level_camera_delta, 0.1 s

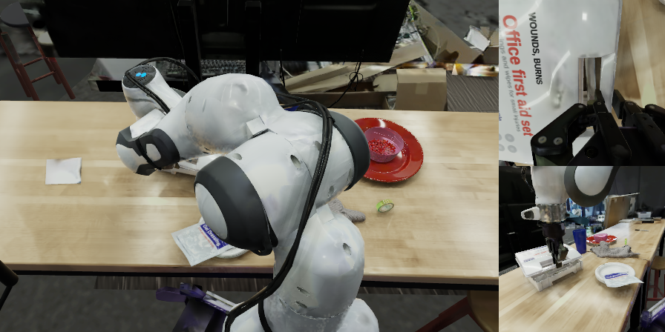R -194 814 676, 6 98 18, -32 19 -93, 19. Camera 908, 0 78 63, 100 0 0

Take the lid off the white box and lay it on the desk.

R468500459500500500481
